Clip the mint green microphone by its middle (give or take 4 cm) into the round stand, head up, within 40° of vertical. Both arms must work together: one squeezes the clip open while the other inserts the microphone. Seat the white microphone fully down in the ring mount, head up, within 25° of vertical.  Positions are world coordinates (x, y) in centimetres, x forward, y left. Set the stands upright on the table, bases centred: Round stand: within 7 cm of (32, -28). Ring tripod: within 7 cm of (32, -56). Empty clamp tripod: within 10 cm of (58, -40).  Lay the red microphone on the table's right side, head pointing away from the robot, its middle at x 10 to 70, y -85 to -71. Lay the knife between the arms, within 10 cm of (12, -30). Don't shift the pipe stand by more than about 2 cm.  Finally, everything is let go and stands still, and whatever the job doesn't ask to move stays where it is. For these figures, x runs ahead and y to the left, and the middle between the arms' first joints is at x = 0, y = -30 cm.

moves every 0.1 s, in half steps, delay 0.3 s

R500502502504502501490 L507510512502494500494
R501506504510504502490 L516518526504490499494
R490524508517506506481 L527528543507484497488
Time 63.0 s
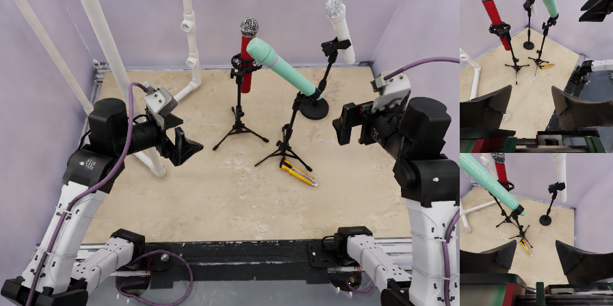C561 R572650359477537590596495527091 L479660353580530553558488419090

R479532511529508509487 L533528559511478496492
R465538519534510512484 L538524577518470494487
R463536526538514513492 L541524590522466493491
R467528537540518513490 L543520596525462491487
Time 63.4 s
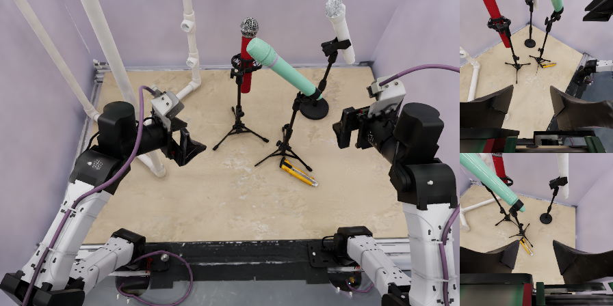C561 R571656358477538590596495527074 L482666355577532555560488421081

R469524544541522516494 L542516602527458488492
R473518547539524517493 L542506602530458486490
R471510547539524519500 L540502602530456484494
R473500547537524519495 L538498601530458484492
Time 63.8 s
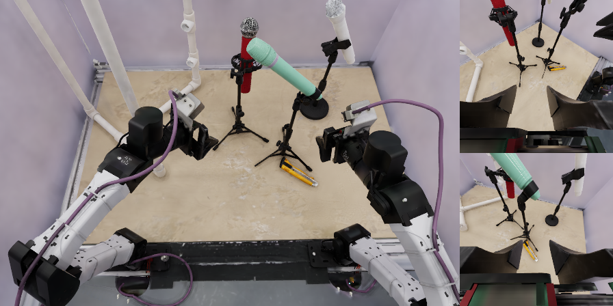C561 R562673359475528593596493528059 L490679366568533565571493430063

R471498545536522521500 L536498599531458483500
R472496543532520520500 L534494592531460483495
R472496541530518519500 L531492585529462482500
R473492537526514519500 L528486574529466482500
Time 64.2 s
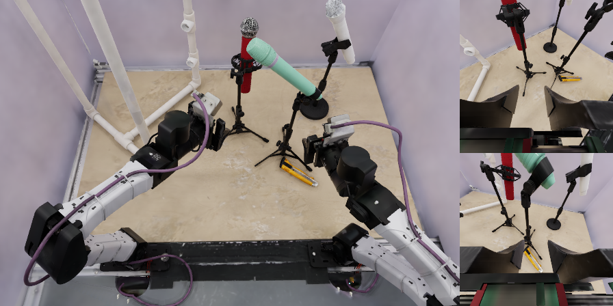C561 R556681364479518596597493523054 L496686378558528576580498440056

R475490535526512519500 L525480568527468482500
R479480528525510518500 L521468558527474482500
R480480524521510515500 L519458550524478483500
R483480519520508513500 L520448548524482483500
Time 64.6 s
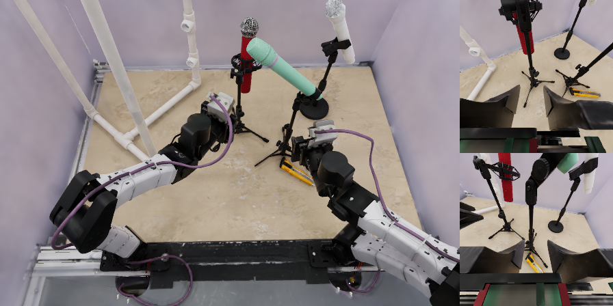C561 R551688369484511598598493517053 L501695389546523586588502453052

R486482517518506510500 L523442544524484483500
R491488514515506508500 L519442535522488485500
R489490514513504507500 L513446524518492486500
R492486508511504507500 L509446514515494487500
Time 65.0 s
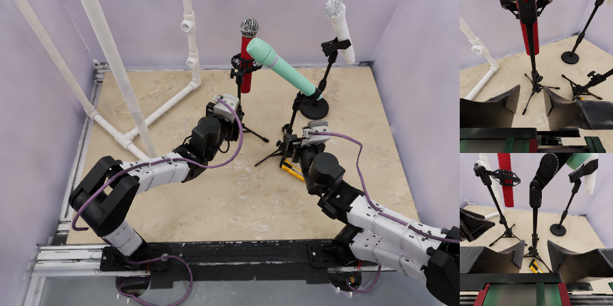C561 R547689373486505599599497514053 L503699395537518591592503462052

R495486505509502506500 L509444512515496489500
R498486501507502504500 L512448511513498489500
R498488500505502503500 L512450511512498491500
R500492500 L510456509511500490500
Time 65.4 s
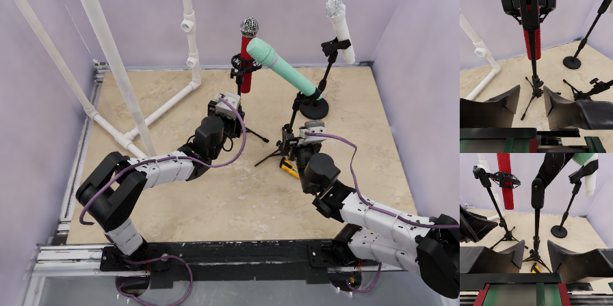C561 R546690375488501599599498512053 L504698397534515593594503465052

R498494500 L507472506508500494500
R500496500 L501490502
hold
hold
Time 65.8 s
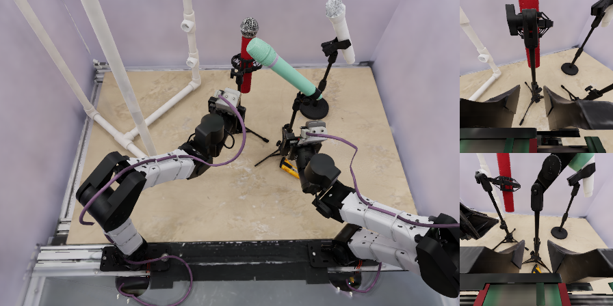C561 R546688375488499599599500512053 L505692399534508594594500466052

hold
hold
hold
hold
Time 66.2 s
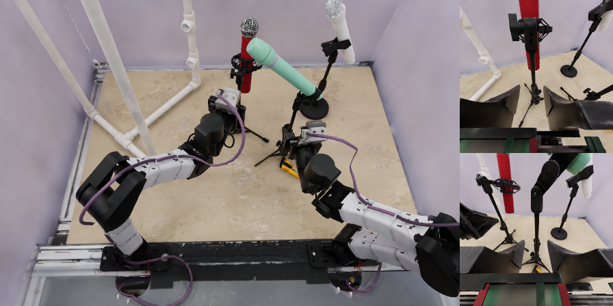C561 R546687375489498599599500511053 L505692399534507594594500466052

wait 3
R498502524 L511502521
R499504549 L523502542
R498500569 L529504562
R496480577505500503500 L526512566
R487452556512496511500 L510516545495500505500
R486444536514496511500 L498512526
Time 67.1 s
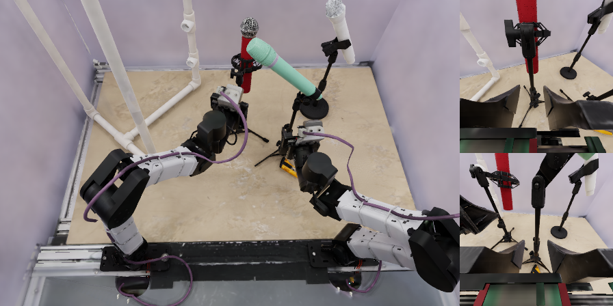C561 R546692378490502599599497510053 L508690402534506594594499466052

R490448518514496511460 L494508507497500503460
R495454513512498509460 L495506503498502501460
R497458514510498509460 L495506503498502501460
R499462512508500508485 L498506501498502501486
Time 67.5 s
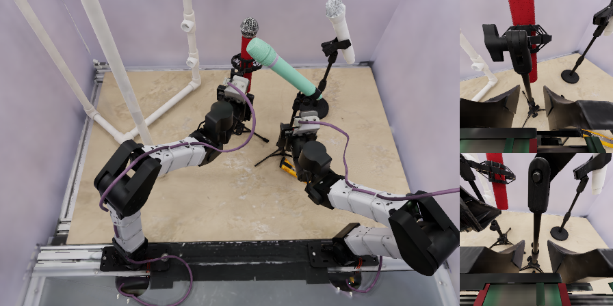C561 R545693384490503599599496510042 L511692408533507594594500466041

R499466512507500506491 L500506498498502501492
R500468510507502506491 L500506498498502501492
R500470508509500506491 L500506498498502501492
R499444504507500506491 L500476498
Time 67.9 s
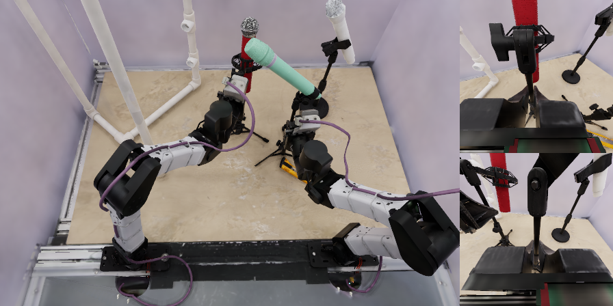C561 R545692385489502599599497512010 L510691409533507594594500467010

R500420502505500505491 L500446498
R501378504505500505491 L503418495
R505346503507500506491 L502390490
R508374500 L498394489505498495492
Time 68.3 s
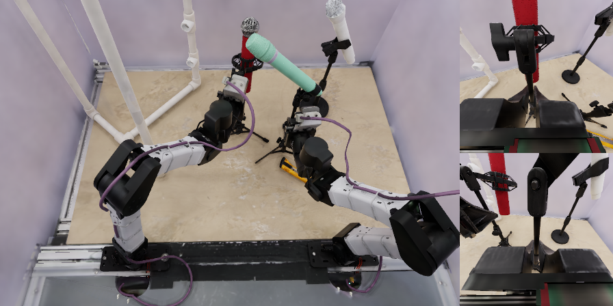C561 R545688387489502599599497511010 L511691409534509594594500466010

R507426496 L494398490512496491492
R504482493491498494491 L493400496518496486492
R501510494488498491491 L494398499521496482492
R503500497491498494491 L496398499521496482492
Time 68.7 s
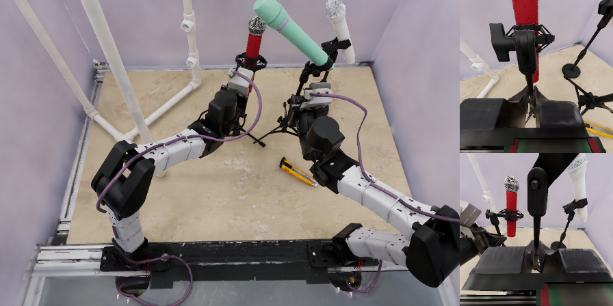C561 R545663389490493599599503510010 L511690409534519592593505464010

R503482497 L496398499521494480492
R502470499 L496400499521494480492
R500470498 L499406504521496480492
R501478496 L501428504518496484492
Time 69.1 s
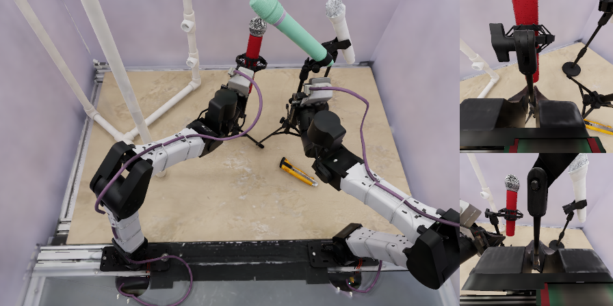C561 R545666389490500599599499510010 L511690408535520592593505464010

R501484496 L503458505513498489492
R501492496 L505490505506498493492
R501492496 L505510503
R501490496 L503518503
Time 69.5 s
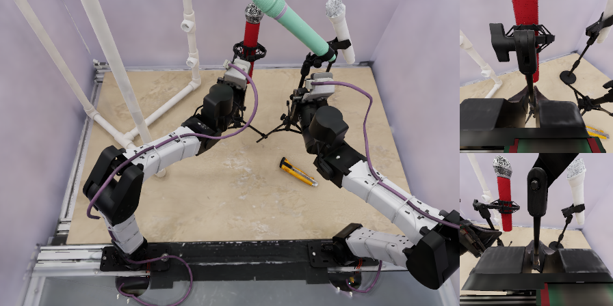C561 R545662389489499599599499511010 L510678408534511593594502465010

R501488496 L504520501
R501488496 L504520501
R501488496 L504522501
R503490497 L504522501
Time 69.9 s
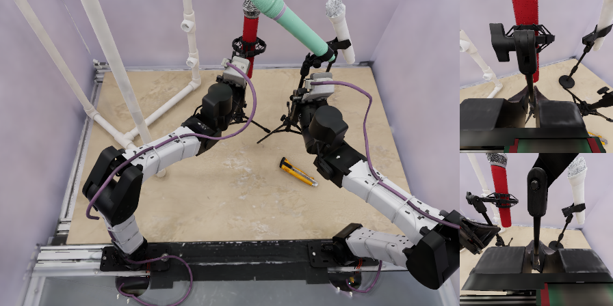C561 R545663389489500599599498511010 L510675408534507594594500466010

R503492497 L502522500
R503494497 L502522500
R503494497 L502520500
L502518500
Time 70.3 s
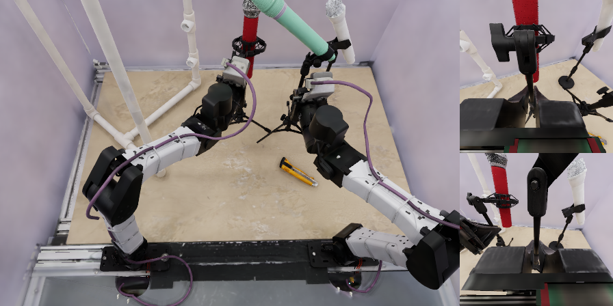C561 R545662389489500599599499511010 L511675408534507594594500466010

L500512500
L500508498
L499506498
L499506498
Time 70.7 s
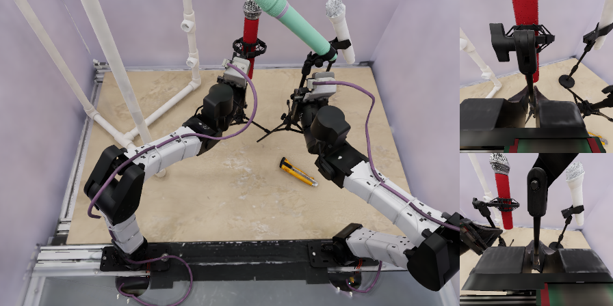C561 R545661388489499599599499511010 L511677409534508594594500466010

L499506498
L499504498
hold
hold
hold
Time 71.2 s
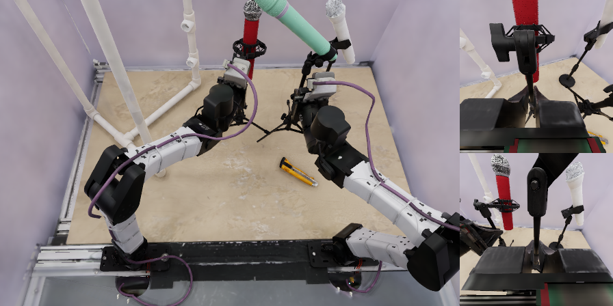C561 R545661388489499599599499511010 L511678409533509594594500466010

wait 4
R503504515498494500491 L491502486502506500492
R503506530498490500491 L482504473502512500492
R503510548496482499491 L467506447502522499492
R495512558494476499491 L459484431505530495492
R479518571492466498491 L448456414511536488492
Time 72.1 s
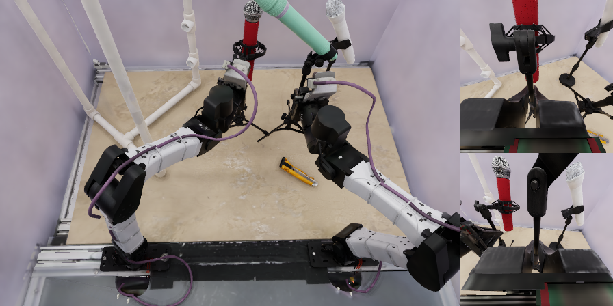C561 R546661389489499599599499511010 L511680408534510593594501466010

R468522577494458501491 L442438406516540485492
R453526588494450501491 L449436400516540485492
R440528597495446503491 L460444398513540487492
R420526605501440504491 L475468412511536490492
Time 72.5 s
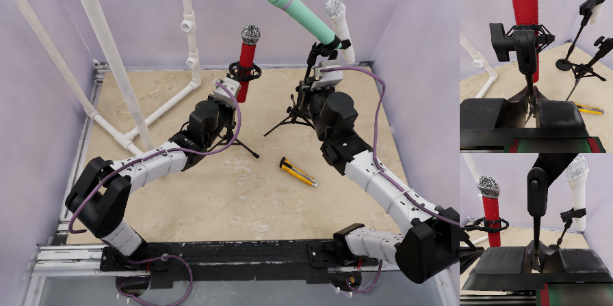C561 R550663398483502598598498517010 L504687396546516587589500454010

R403520607505438505491 L483496424506530493492
R391518598508440508491 L491528453502522499492
R387516589513442507491 L498544475500514500492
R393518570513450507491 L501540494502508499492
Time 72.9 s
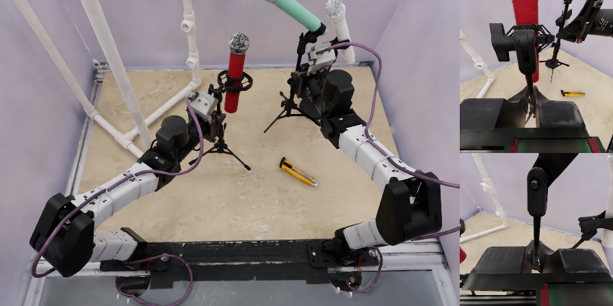C561 R545671414463510592593500537010 L497680381560507580580497440010

R404524558513458507491 L501528504507504497492
R426534534513468507491 L502516511507502496492
R446544520511478507491 L500512510507500496492
R462550504511486505491 L500502510507500496492
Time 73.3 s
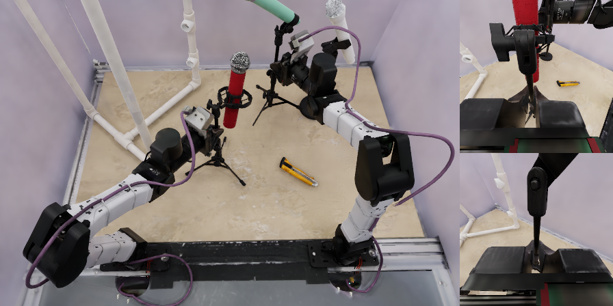C561 R532679429442509581581502558010 L496689375566510575575497434010

R472550498509490504491 L498500510507500497492
R475550492507492504491 L497498512
R478556491503492503491 L497498512
R480548489501494502491 L498498510
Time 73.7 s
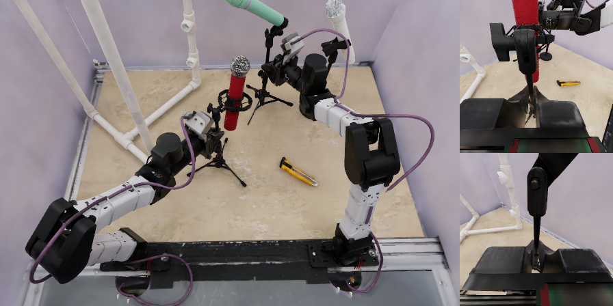C561 R527686434435505576576501565010 L496691375566508574575497434010

R480538487 L498500510
R482526488 L498500508
R482520488 L499498506
R482522488
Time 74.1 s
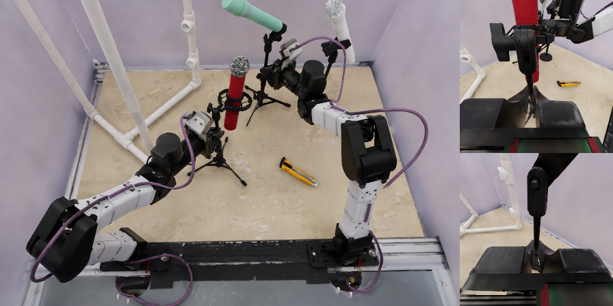C561 R526690434434504575575500566010 L496691375566507575575497434010

R482524490
R485522492496496501491
R491514496
R499506498
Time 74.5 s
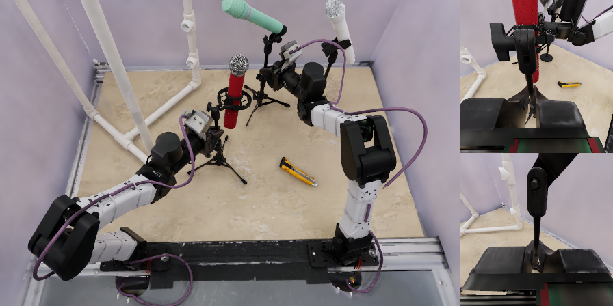C561 R526690433434502575575500566010 L496691376566506575575497434010

hold
hold
hold
hold
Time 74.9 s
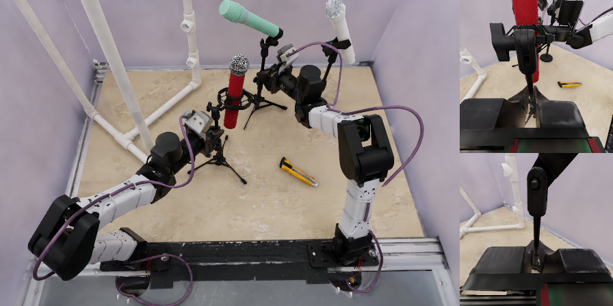C561 R524692433432503574574501568010 L496691376566506575575497434010

R502502500498500500540
R502502500498500500540
R502504500498500500540
R502512499495500497509
R502514499493500496505
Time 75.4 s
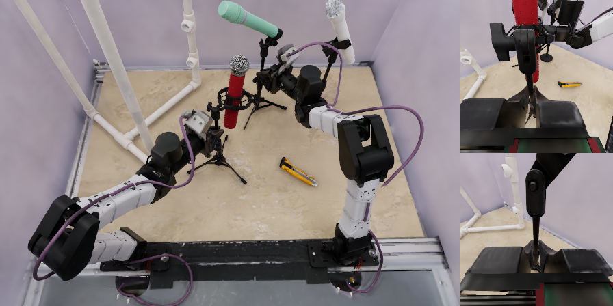C561 R524691433432501574574500568047 L496691376566506575575497434010

R502514499493500496500
R502514499493500496500
R502510499
R502506500
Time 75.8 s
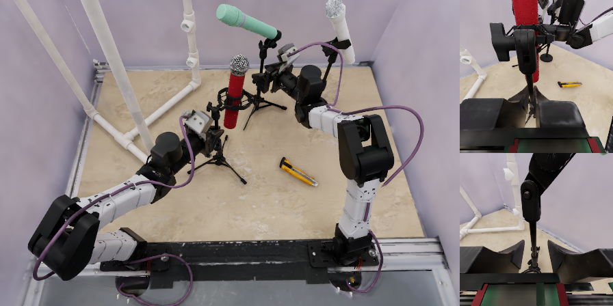C561 R524691433432500574574500568054 L496691376566506575575497434010

R518496484500500498507
R534488467502500500507
R554474435502500500513
R570450412506500501509
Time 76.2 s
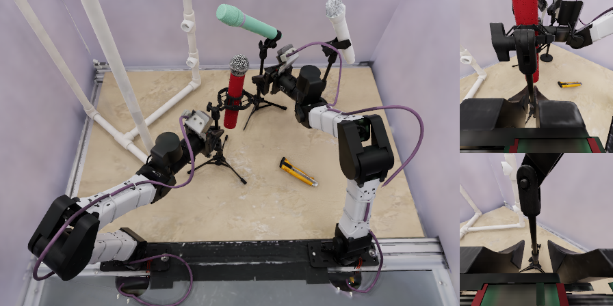C561 R524693432432504573574502568055 L496691376566506575575497434010

R559412397507500506507
R536392389508498510500
R506392384501496513500
R495408382492496515500
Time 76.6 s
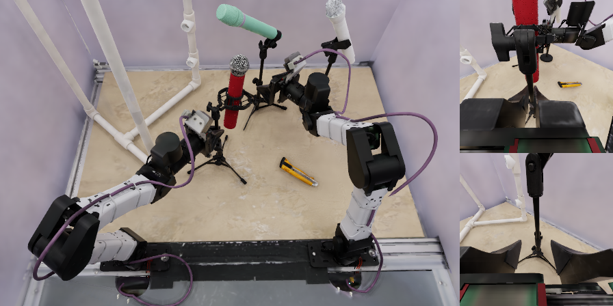C561 R532691421432506573574503568069 L496691376566506575575497434010

R477428386484496515500
R462440389480494516500
R447456403477496517500
R445470419476500517500
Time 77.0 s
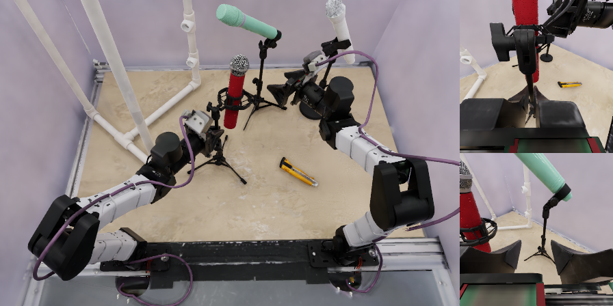C561 R533669403431497572572504570069 L496691376566506575575497434010

R439488443474504514500
R439494461476506515500
R447496481480508514500
R455484491487510513500
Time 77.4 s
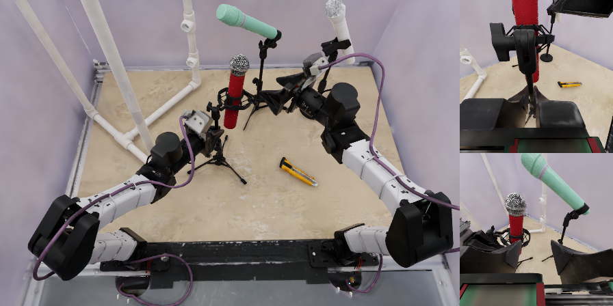C561 R525659389426495568567511574069 L496691376566506575575497434010

R463476502493512513500
R466476506495510511500
R476486513496510509500
R488494518497508505500
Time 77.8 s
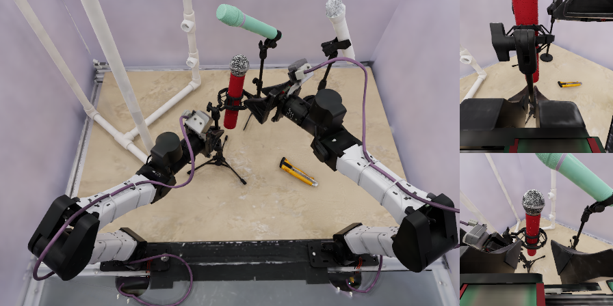C561 R515660382426498567565521573069 L496691376566507575575497434010

R494498517497508503500
R496494516499506504500
R495494513499504504500
R493494511
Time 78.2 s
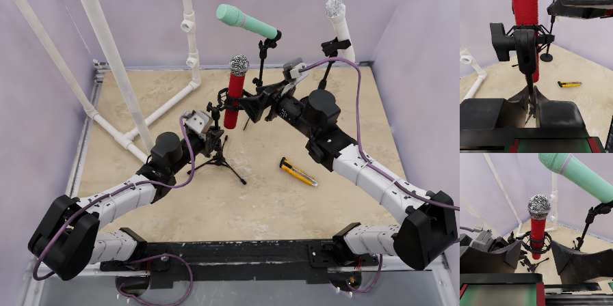C561 R512658382428497569566524571069 L496691376566507575575497434010

R494494509
R497494505
R497492503
R500492502
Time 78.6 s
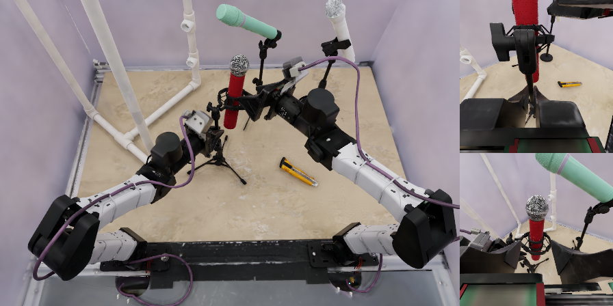C561 R512658383429498570567525570069 L496691376566507575575497434010

R500494500
R500496500
R500496500
hold
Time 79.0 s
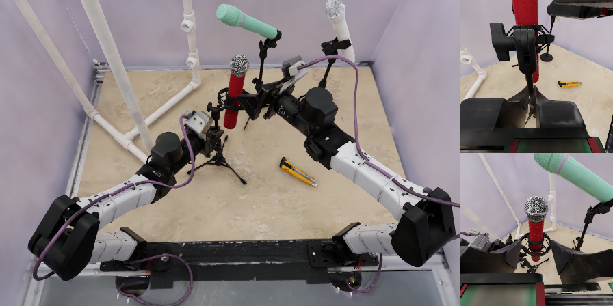C561 R512658384429498570568526569069 L496691376566507575575497434010

hold
hold
hold
hold
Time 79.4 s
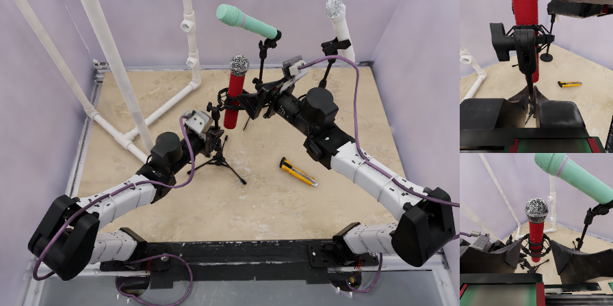C561 R512657384429496570567525569069 L496691376566507575575497434010

R486500515
R470498530
R459496542
R455496543
R462494538
R467490537
